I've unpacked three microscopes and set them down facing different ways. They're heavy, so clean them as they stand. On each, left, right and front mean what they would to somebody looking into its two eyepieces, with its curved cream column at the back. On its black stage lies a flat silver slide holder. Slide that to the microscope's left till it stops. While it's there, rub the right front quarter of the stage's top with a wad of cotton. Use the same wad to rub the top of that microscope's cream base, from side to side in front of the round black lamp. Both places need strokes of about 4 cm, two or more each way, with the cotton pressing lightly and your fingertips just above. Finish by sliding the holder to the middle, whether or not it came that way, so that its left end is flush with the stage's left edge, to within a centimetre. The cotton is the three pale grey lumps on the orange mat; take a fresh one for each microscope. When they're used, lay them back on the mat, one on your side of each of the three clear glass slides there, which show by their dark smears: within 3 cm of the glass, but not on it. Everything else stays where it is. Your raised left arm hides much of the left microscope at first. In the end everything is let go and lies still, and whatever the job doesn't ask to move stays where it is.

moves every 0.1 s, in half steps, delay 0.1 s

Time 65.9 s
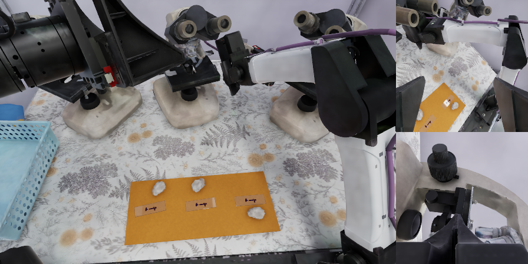C552 R567598389579513560507401512000 L489543320576512564561451437087

R478476531519486519500
R478476529519486519500
R480476529519488519500
R482476525519490517500
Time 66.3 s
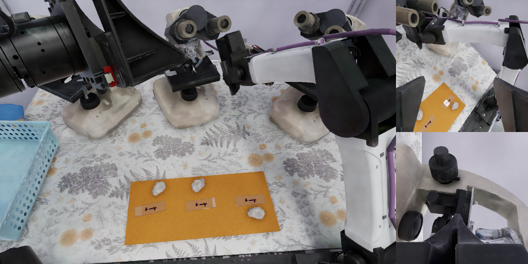C552 R566598390578514561508401512000 L489543320576512564561451437087

R482476525519490517500
R482476525519490517500
R482476525519490517500
R484476523517492515500
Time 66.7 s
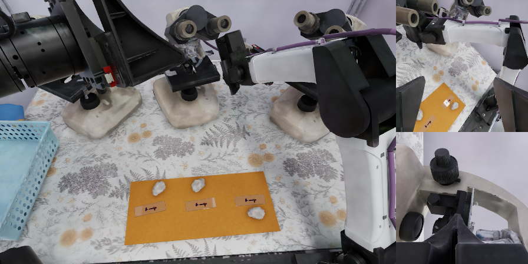C552 R566598390577514562509401512000 L489543320576512564561451437087

R487476519517494513500
R489476519517494513500
R489476519517494513500
R489476519517494513500
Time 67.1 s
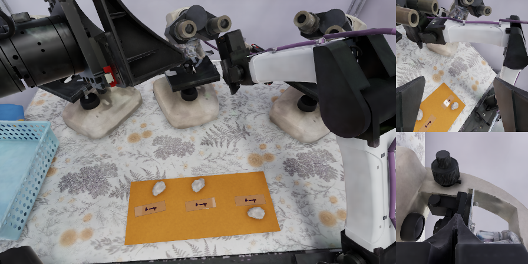C552 R565598391576515563510401512000 L489543320576512564561451437087

R489476517517496511500
R489476517517496511500
R489476517517496511500
R489476517517496511500
R491476517517496511500
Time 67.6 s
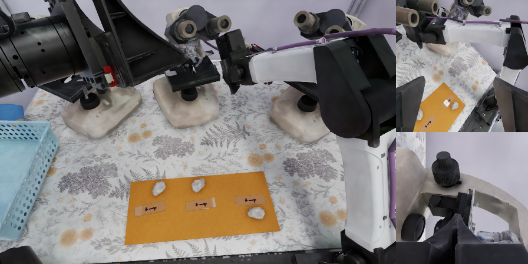C552 R565599391576515563511401511000 L489543320576512564561451437087

R491476515515496511500
R491476515515496509500
R493476516515496509500
R493476514515498509500
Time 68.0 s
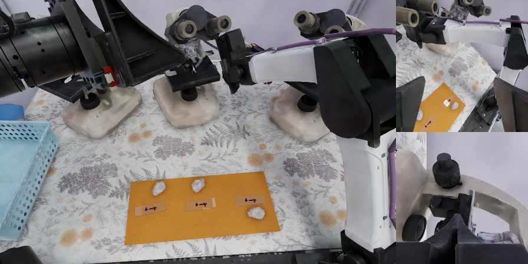C552 R565599391575516564511401511000 L489543320576512564561451437087

R493476512515498509500
R495476512513498509500
R495476512513498509500
R495478512514498507500
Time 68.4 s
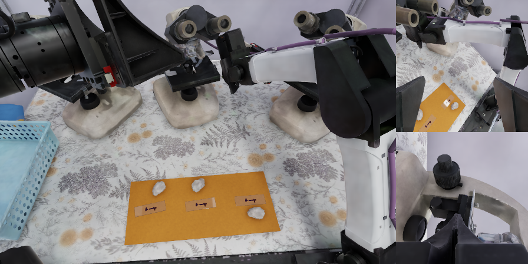C552 R564599392575516565512401511000 L489543320576512564561451437087

R495478510514500507500
R495478510514500507500
R497478510514500507500
R497478510514500507500
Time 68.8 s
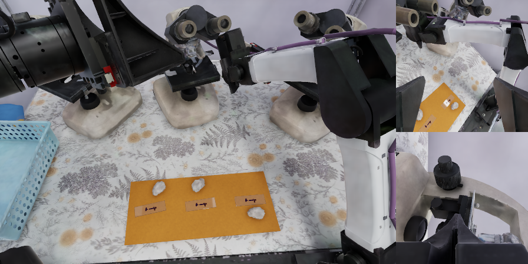C552 R564599392574516565512401510000 L489543320576512564561451437087

R500492506514502507500
R502506500512504505500
R502508500512504505500
R504510500512504505500
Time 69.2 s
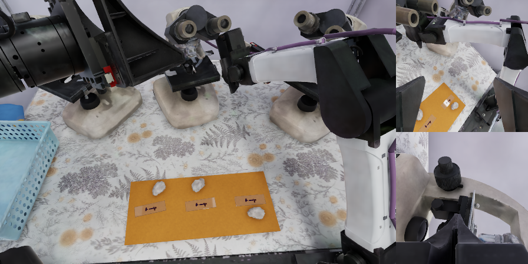C552 R564598392574516565513401509000 L489543320576512564561451437087

R504510500510504505500
R504510498508504503500
R504510498506502502500
R504510500506502502500
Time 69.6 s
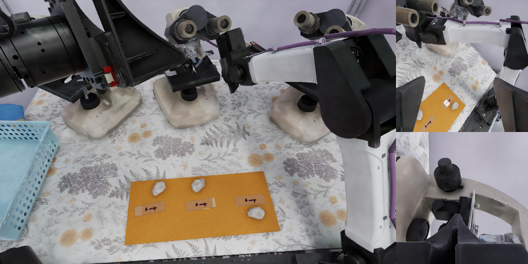C552 R564598392574515566514401507000 L489543320576512564561451437087

R500510506506496502500
R495510512504492500500
R493510516502488500500
R491508519500486502500
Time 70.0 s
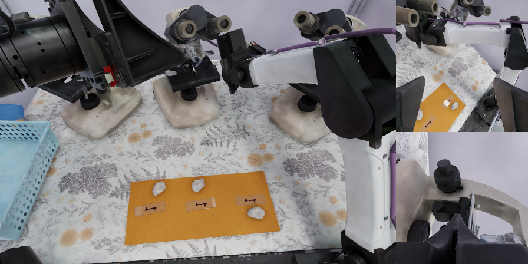C552 R564598393573514567514401505000 L489543320576512564561451437087

R491508519500488502500
R491506517502490504500
R491498515502490504500
R493492516502492506500
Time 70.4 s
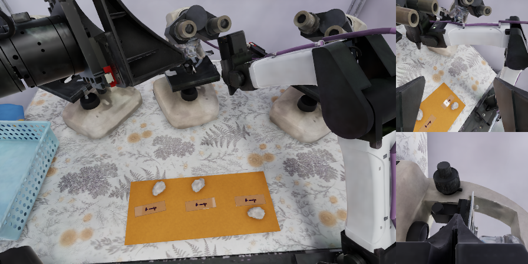C552 R563598393572513568513401506000 L489543320576512564561451437087

R493486516502492506500
R495478514502492506500
R495478514504492506500
R495480514504494506500
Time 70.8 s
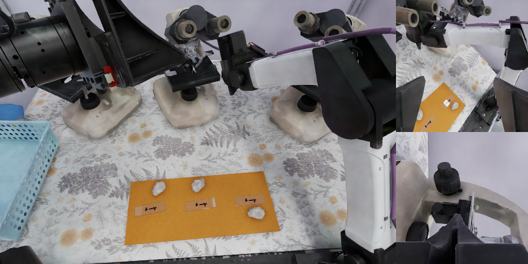C552 R563598393571514569513401508000 L489543320576512564561451437087

R495478514506494506500
R495478514506496504500
R495478514506496504500
R497478514506496504500
R495478514506496504500
R495478514506496504500
R497478514506496504500
R497478514506496504500
R497478514506496504500
R497478514506496504500
R497478514506496504500
R497486510506496504500
R499492508506496504500
R502498506506496504500
R502502504506496504500
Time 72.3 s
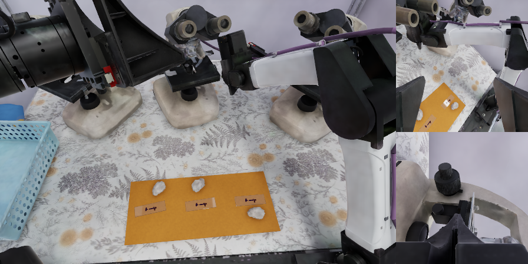C552 R563598393571515569513401508000 L489543320576512564561451437087

R502508504506496504500
R502514504506498504500
R504516504
R504516504
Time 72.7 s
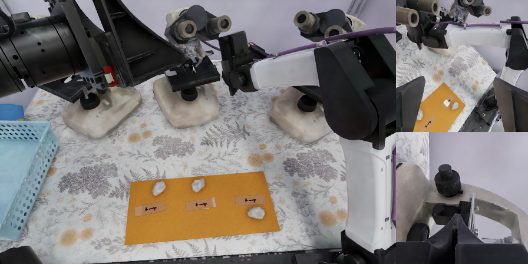C552 R563598393570514570513401507000 L489543320576512564561451437087

R504516504
R504516502
R504516504
R504516502
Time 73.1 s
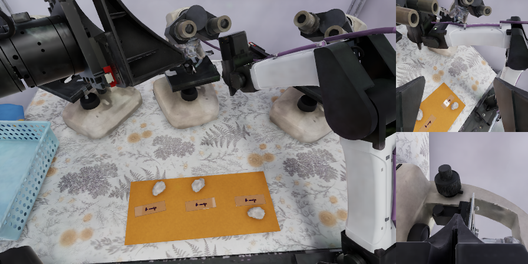C552 R563598393570514570514401506000 L489543320576512564561451437087

R504516502
R504516502
R504516502
R502516502
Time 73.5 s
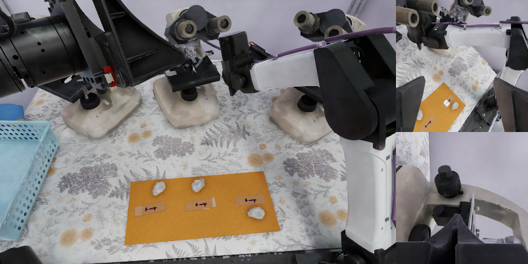C552 R563598394570513570515401503000 L489543320576512564561451437087

R502516502
R502514502
R502514502
R502514502
R500510504
R498504506498500502500
R493502510500500504500
R489502515502498506500
R484500523503496510500
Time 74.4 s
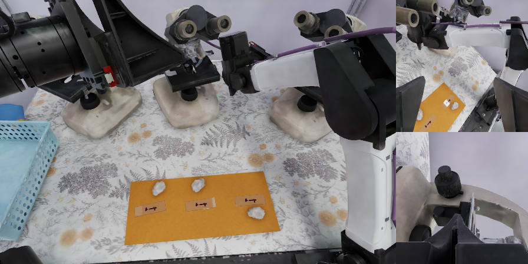C552 R563598394570513570516401503000 L489543320576512564561451437087

R480502529503492512500
R476502535505486512500
R471502538505482514500
R471502538505480514500
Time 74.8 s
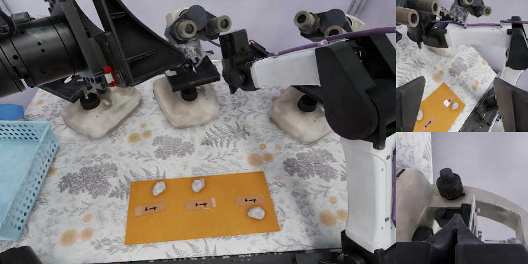C552 R564596396569513571520402499000 L489543320576512564561451437087

R458520527499474514500
R445536519492472507500
R443546512488474505500
R447550507484478501500
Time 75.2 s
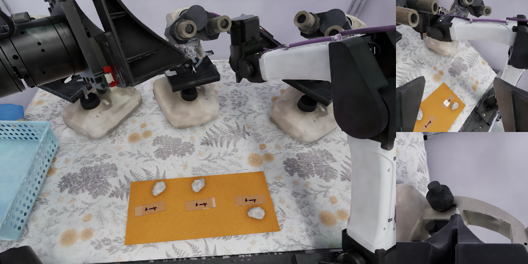C552 R565591399566512574525403493000 L489543320576512564561451437087

R450550503484482501500
R452544501484484499500
R454540499484484499500
R454540499484484499500
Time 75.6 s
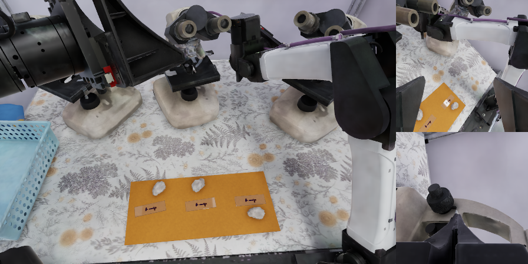C552 R565591399565512575525404493000 L489543320576512564561451437087

R454542499484484499500
R452548501482484499500
R452552501482484499500
R452554501480484499500
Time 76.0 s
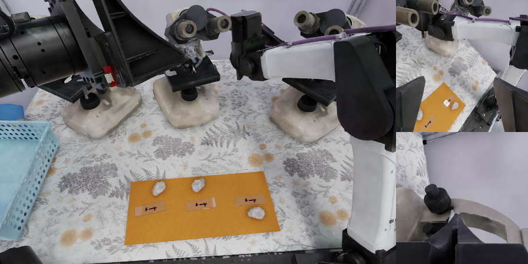C552 R565589399565511575526404492000 L489543320576512564561451437087

R452554501480484499500
R458552501482486499500
R466546502486490499500
R480538503490494499500
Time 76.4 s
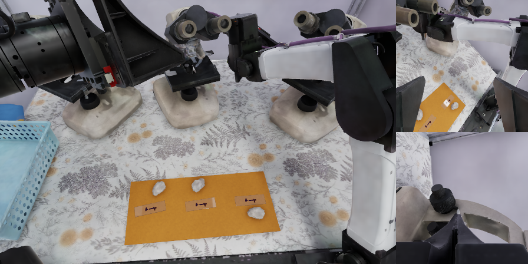C552 R562591399562515577526403498000 L489543320576512564561451437087

R496532504492500497500
R502524502
R506510500
R506498500
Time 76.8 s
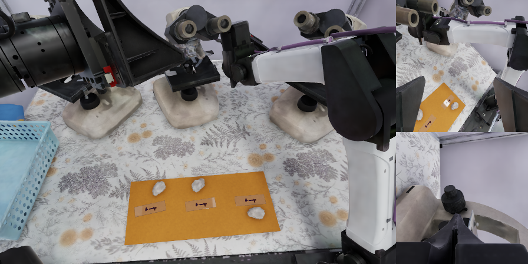C552 R559597399559518578525403504000 L489543320576512564561451437087

R506490500
R506490500
R506492498
R506494498
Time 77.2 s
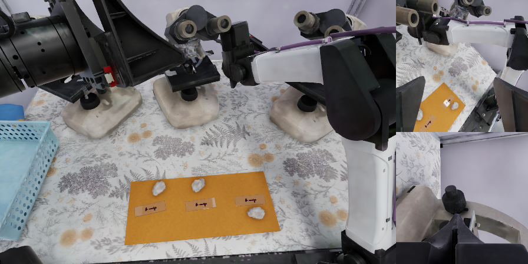C552 R559596400559518578525403503000 L489543320576512564561451437087

R506494498
R506494498
R504494498
R504494498
R502496498
R500496498
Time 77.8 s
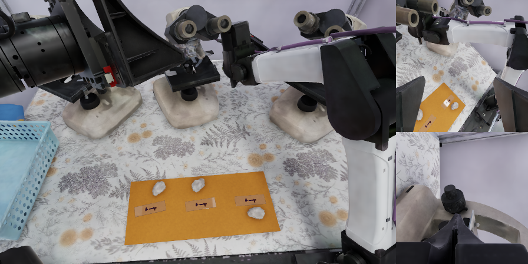C552 R559596400560518578525403502000 L489543320576512564561451437087

hold
hold
hold
R507498490500506498500
R513496481502514498500
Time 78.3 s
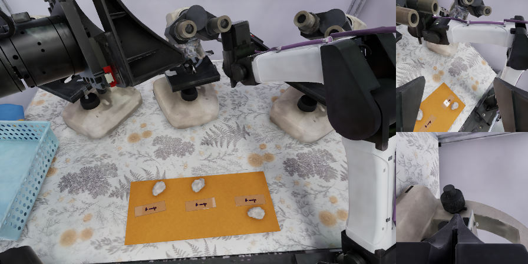C552 R559596399561517578525403502000 L489543320576512564561451437087

R518498473502520496500
R520498469502522496500
R520500471502520496500
R518500473502520496500
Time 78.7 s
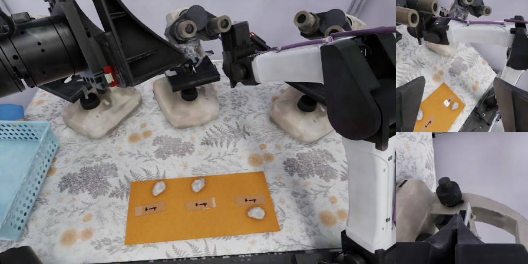C552 R562595396568514572523403497000 L489543320576512564561451437087

R516500477500518498500
R514502477500516498500
R513502481498514498500
R513506479498514496500
